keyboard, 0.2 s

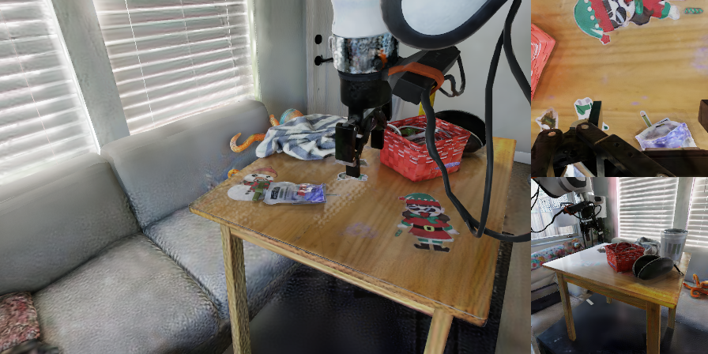R 152 260 520, 10 99 14, -63 17 -76, 87. Camera 348, -3 47 88, 100 7 0

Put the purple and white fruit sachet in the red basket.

> a45 f5 w5 k3 q10 j1
